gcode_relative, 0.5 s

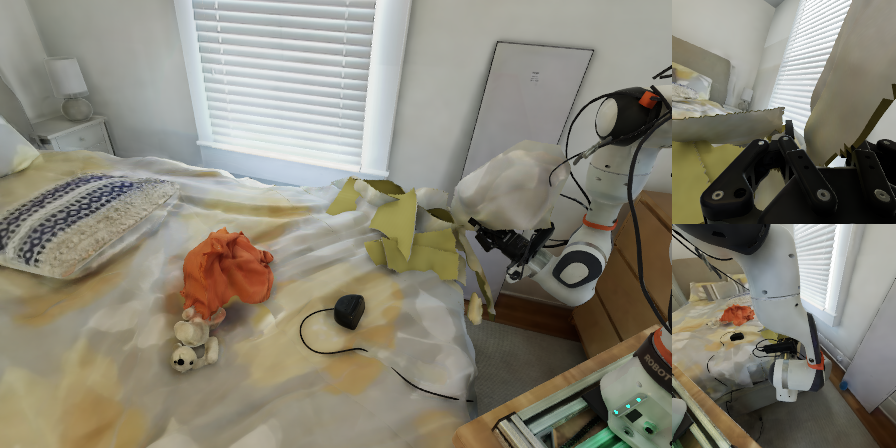R 562 -115 158, 85 40 34, 31 -91 29, 44. Camera -68 646 712, 75 -35 -56, -40 -91 4

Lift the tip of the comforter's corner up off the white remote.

G91 G1 X-37.5 Y-13.7 Z-10.1 A0.0 B0.0 C0.0 S44.4
